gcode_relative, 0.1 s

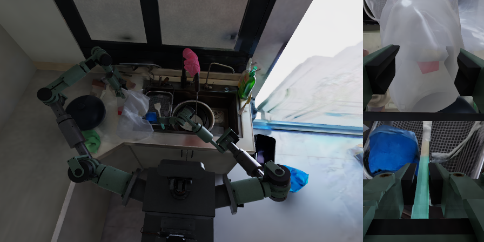R 479 169 242, 45 43 -78, 34 -89 -30, 14. L 553 400 421, 0 -17 -99, -100 3 -1, 50. Camera -178 -9 1439, 48 3 -88, 7 -100 1

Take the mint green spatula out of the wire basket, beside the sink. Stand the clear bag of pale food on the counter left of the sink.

T1 G91 G1 X-6.2 Y-9.7 Z20.2 A0.4 B-2.8 C2.6 S0.0
T2 G91 G1 X-5.6 Y19.1 Z0.1 A0.0 B0.0 C0.0 S7.6
